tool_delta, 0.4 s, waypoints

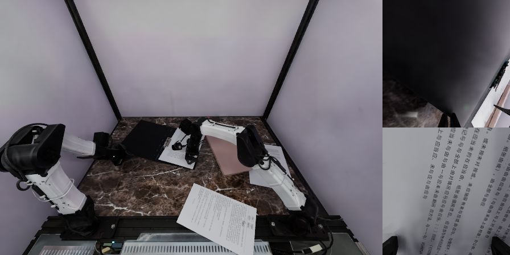R -13 659 515, -21 98 2, 5 -1 100, 94. L -348 649 510, 50 71 50, 48 -70 53, 3. Camera 675, 0 65 76, 100 1 0

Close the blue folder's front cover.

R482492523504492500501 L500499500500500500523
